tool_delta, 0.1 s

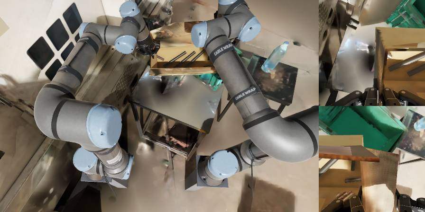R 309 703 674, 22 97 12, 97 -21 -9, 50. L -37 786 709, 26 96 10, 96 -26 -7, 6. Camera 1089, 0 89 46, 100 0 0

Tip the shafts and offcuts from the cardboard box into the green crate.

R535579466488519514461 L579589500486518514494
